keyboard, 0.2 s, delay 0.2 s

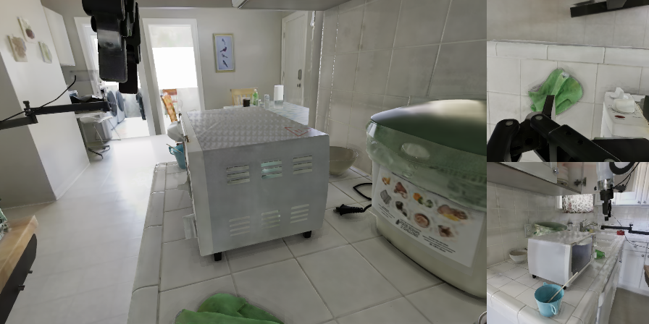R -132 18 267, -6 97 -23, -32 20 93, 89. Camera 309, -1 37 93, 100 4 0

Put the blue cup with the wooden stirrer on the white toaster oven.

> a5 f6 w20 e1 l1 x44
